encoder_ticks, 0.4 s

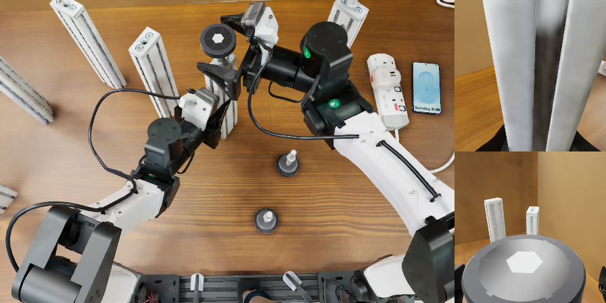R joints 24 93 71 20 -42 -1, 396 53 361, 40 91 -3, 91 -40 -1, 93. L joints -22 89 29 48 13 2, 382 50 179, 80 -57 -19, -58 -81 1, 30. Camera 28 32 911, 31 1 -95, -2 -100 -2
2325,3107,2853,2272,1575,2039,93,1795,3064,2383,2594,2198,2069,30

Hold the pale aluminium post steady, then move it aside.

2254,3297,3104,2198,1098,2014,94,1795,3064,2383,2594,2200,2070,14
